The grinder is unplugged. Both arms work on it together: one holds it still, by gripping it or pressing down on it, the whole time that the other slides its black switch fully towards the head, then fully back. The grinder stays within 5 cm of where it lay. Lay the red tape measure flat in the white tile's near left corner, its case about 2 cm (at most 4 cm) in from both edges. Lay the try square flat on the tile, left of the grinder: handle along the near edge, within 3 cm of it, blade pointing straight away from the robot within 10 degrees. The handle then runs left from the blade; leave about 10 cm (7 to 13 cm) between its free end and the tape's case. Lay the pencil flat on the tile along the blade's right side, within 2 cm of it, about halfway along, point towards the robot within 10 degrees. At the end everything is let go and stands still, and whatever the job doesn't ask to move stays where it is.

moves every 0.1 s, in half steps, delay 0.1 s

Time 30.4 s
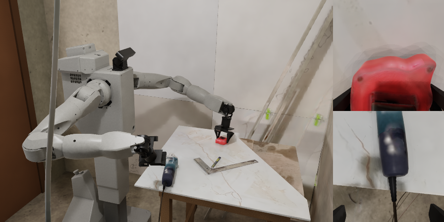C520 R484687557525577559596486478080e362653525 L587723696486598484423499564069e514651774 E500540

L498446501
L504456501
L507474502
L501490504
L499494504
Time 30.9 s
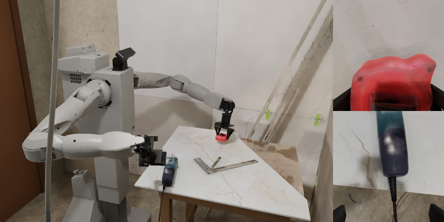C520 R484687557525577559596486478080e362653525 L587717695486598484423499564069e514649775 E500540

L501492504
L501492504
L501494502
L501494502
L500496500
L502496499
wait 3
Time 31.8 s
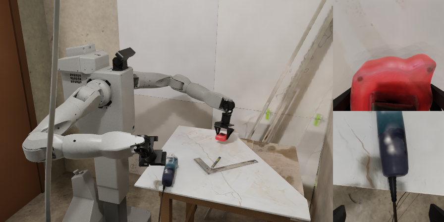C520 R484687557525577559596486478080e362653525 L587716696485598484423499564069e514648775 E500540

L483500514500498500490
L467500529500496500490
L456500547500492500490
L451504559502490499490
L448506560502490499490
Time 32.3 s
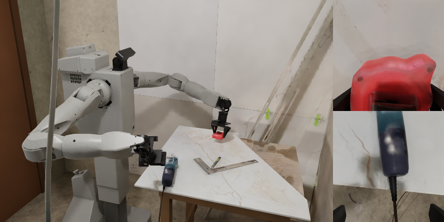C520 R484687557525577559596486478080e362653525 L582715699486598484422499562069e511647781 E500540

L447506558500490500490
L447508558500490500490
L445508559501490502490
L445506557501490502490
L446506557500490500490
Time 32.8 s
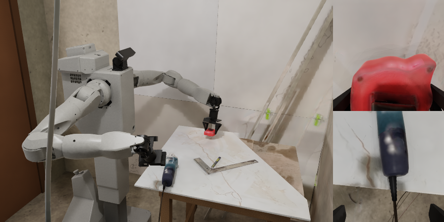C520 R484687557525577559596486478080e362653525 L568715713488598483416499555069e499645798 E500540

L446506557500492500490
L445506557500490500490
L445506557501490502490
L445506557501490502490
L446506557501490502490
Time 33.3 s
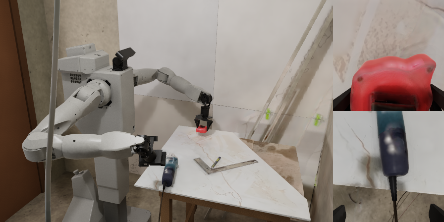C520 R484687557525577559596486478080e362653525 L557715723489598482413500549069e487643810 E500540

L445506557500490500490
L443508558503490501490
L443506558503490501490
L444506555500490500490
L446506555500490500490
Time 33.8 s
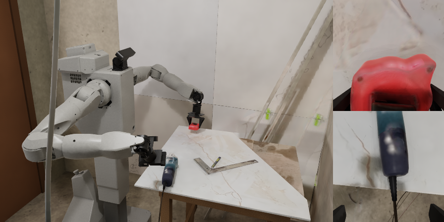C520 R484687557525577559596486478080e362653525 L543715737491598481409500541069e472638821 E500540

L443506558501490502490
L445504557501490502490
L447506552501492502490
L456510545500492500490
L465510534500494500490
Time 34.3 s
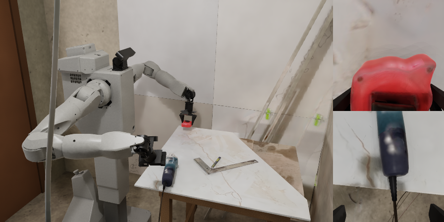C520 R484687557525577559596486478080e362653526 L531715749492598480406500534069e456634828 E500540

L475518520
L487526511
L491528505
L493524504
L494520502
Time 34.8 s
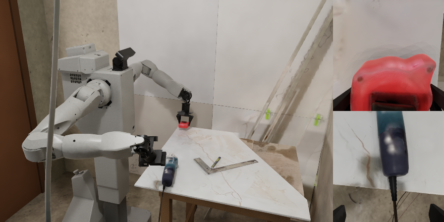C520 R484687557525577559596486478080e362653525 L526718753493598480405499531069e451632830 E500540

L496516501
L496516501
L498518501
L498520501
L497516499501500502522
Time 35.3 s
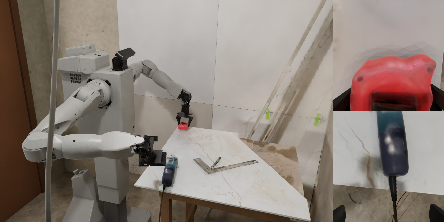C520 R484687557525577559596486478080e362653525 L526721753493598480405500531069e451632830 E500540

L497510499501500502522
L500506500500500500520
L498506501
L498506501
L496506501
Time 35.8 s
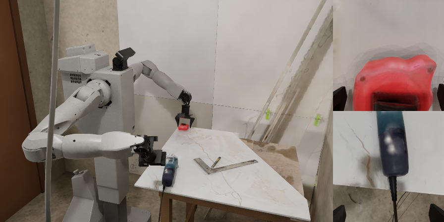C520 R484687557525577559596486478080e362653525 L526722753493598480405500531089e452633830 E500540

L498504501
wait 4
L500472500
L500446500
L506434486
L513434475501500497500
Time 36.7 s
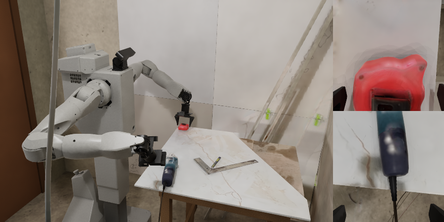C520 R484687557525577559596486478080e362653525 L525718753492598480405498532089e452632830 E500540

L517456453
L521476433501504497500
L523488419499506498493
L521490420500506500493
L522490424502506499493
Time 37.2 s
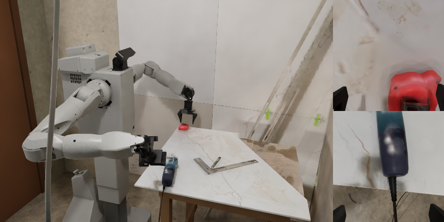C520 R484687557525577559596486478080e362653525 L530710740493598481405499532085e460634827 E500540

L525492425
L527490425
L526490427502504499500
L526490427502506499494
L527488425501504497494e561532454
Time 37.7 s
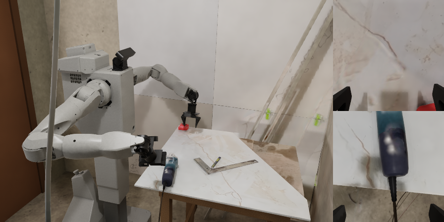C520 R484687557525577559596486478080e362653525 L536709723492598483406498535079e476639818 E500540

L525488425501504497494e559534452
L522496424e559534448
L514510422503504503495
L514504422503506501500
L523494426502504499495
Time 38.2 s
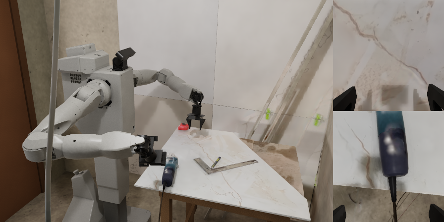C520 R484687557525577559596486478080e362653525 L542707706493599485407500537069e490645807 E500540

L526488427
L525486425501504497500
L523488426
L522490424502504499495
L525490425502504499495
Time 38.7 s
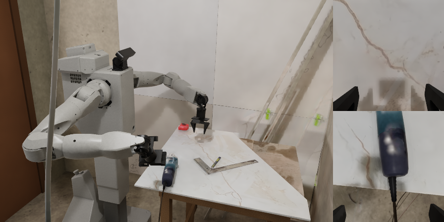C520 R484687557525577559596486478080e362653525 L548706689493599486408499540064e502649793 E500540

L527488425501504497494
L523488426
L523488426502504499495
L524490428
L525488425501504497495
